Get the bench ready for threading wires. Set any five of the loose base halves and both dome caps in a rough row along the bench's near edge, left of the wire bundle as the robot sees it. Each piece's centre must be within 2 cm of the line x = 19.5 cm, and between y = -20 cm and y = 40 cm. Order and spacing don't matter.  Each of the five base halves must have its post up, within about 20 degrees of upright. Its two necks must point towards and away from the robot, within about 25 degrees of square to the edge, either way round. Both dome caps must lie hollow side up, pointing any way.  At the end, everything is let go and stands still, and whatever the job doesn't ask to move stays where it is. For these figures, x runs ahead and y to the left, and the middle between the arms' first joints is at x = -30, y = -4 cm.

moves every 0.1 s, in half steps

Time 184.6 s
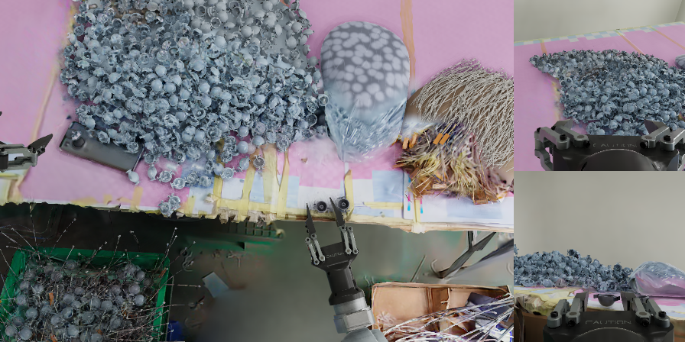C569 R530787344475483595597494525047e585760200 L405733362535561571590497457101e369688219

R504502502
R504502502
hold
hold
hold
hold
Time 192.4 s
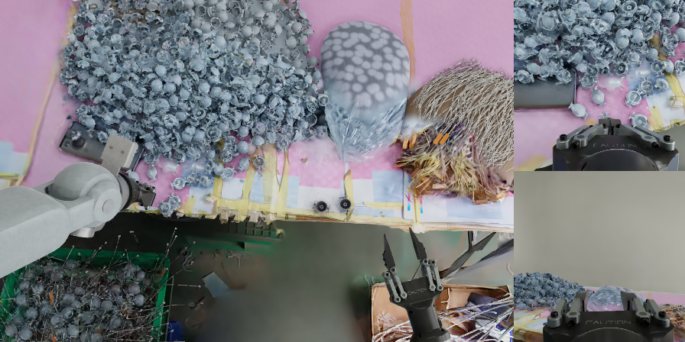C569 R562767323475483595597494524047e601740173 L448784350513593534593500463003e387658273

L500514494500494500498e515486515
L498512496
L498512494
L498508496
L498506496
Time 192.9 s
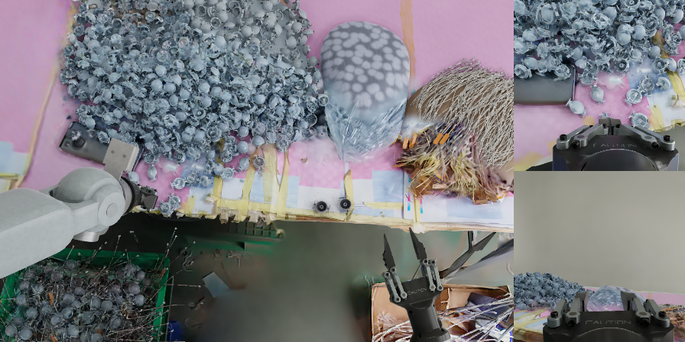C569 R562767323475483595597494524047e601740173 L448786349513593534594500465003e388657275

hold
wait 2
L498502498500500500514
L498500500500500500512
L498488500500498500509
L500474500
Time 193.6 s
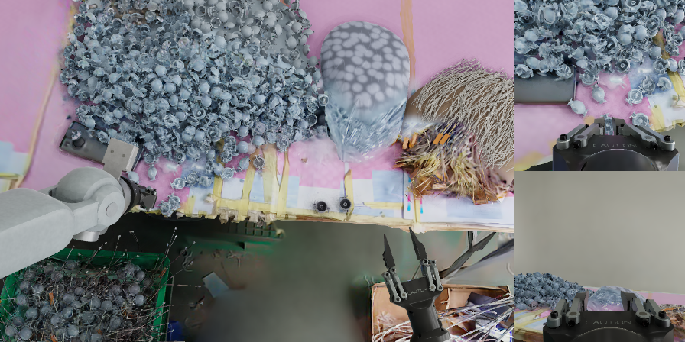C569 R562767323475483595597494524047e601740173 L448784349512593534594500466013e389656275

L514470503500516500500e510472499
L527474508500532500500e519466511
L519486511500536502500
L509494509500534502500
L504500506498534500500
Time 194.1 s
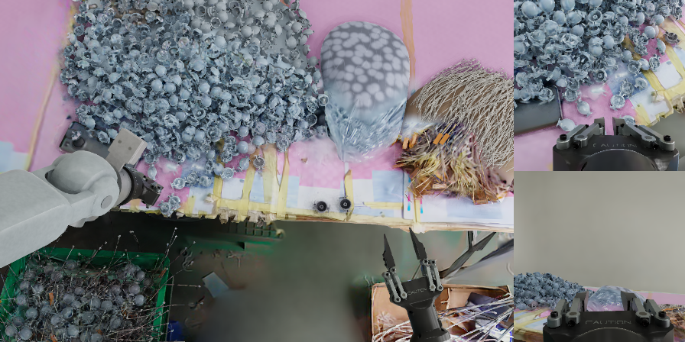C569 R562767323475483595597494524047e601740173 L453780350521593530582500443013e391652276

L507498507500536500500e528474518
L505498510500534502500e532472524
L505498510500536502500
L505498512502536500500
L503500510502534500500
